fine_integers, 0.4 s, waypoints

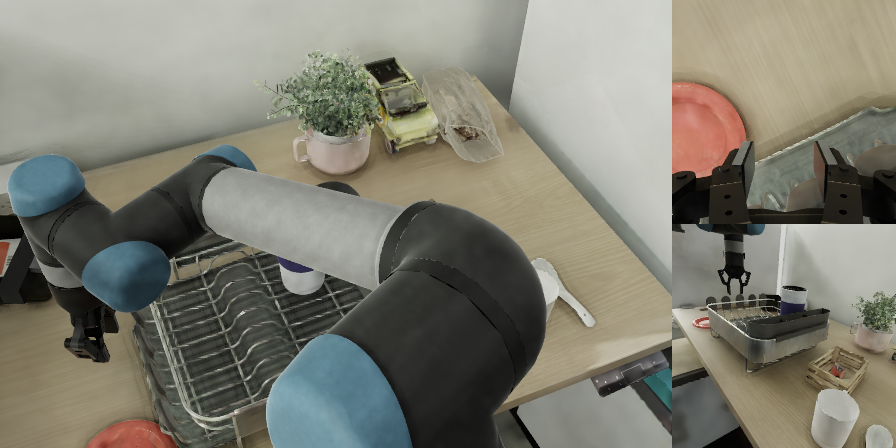R 594 410 146, 1 1 -100, 89 -46 1, 38. Camera -48 353 972, 63 -28 -73, -40 -92 0
59353,40979,14614,-26851,-16277,-238,3844

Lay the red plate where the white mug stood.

55696,42448,6998,-23429,-20936,18,3860
